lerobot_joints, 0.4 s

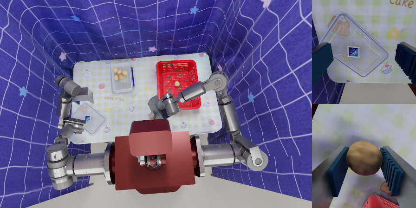R joints -155 -106 156 -100 -67 -42 164, 265 -6 84, -8 26 -96, 88 48 6, 36. L joints -121 -76 112 -116 -33 138 -38, 365 396 171, -1 2 -100, 0 -100 -2, 74. Camera -12 -17 1224, 30 -1 -95, -7 -100 -1
{"right_j1.pos": -155.0, "right_j2.pos": -105.8, "right_j3.pos": 156.0, "right_j4.pos": -99.7, "right_j5.pos": -66.8, "right_j6.pos": -42.1, "right_j7.pos": 163.9, "right_grip.pos": 48, "left_j1.pos": -121.4, "left_j2.pos": -76.0, "left_j3.pos": 111.6, "left_j4.pos": -115.9, "left_j5.pos": -33.1, "left_j6.pos": 137.8, "left_j7.pos": -37.6, "left_grip.pos": 100}

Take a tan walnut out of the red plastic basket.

{"right_j1.pos": -161.3, "right_j2.pos": -108.7, "right_j3.pos": 150.5, "right_j4.pos": -95.5, "right_j5.pos": -71.8, "right_j6.pos": -38.7, "right_j7.pos": 164.2, "right_grip.pos": 33, "left_j1.pos": -121.4, "left_j2.pos": -76.0, "left_j3.pos": 111.6, "left_j4.pos": -115.9, "left_j5.pos": -33.1, "left_j6.pos": 137.8, "left_j7.pos": -37.6, "left_grip.pos": 100}
